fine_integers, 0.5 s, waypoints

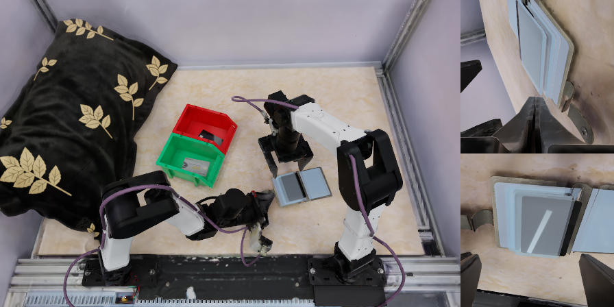R 279 -165 80, 2 3 -100, 30 -95 -2, 77. L 202 -116 46, 27 -86 -42, -13 40 -91, 0. Camera -161 -34 953, 49 4 -87, 0 -100 -4
27921,-16475,7969,-30813,-4776,-306,7717,20194,-11563,4647,-3903,24912,-15874,0

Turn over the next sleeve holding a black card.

26634,-18340,5480,-31082,-4315,149,7747,20166,-11606,4676,-3897,24835,-15824,0
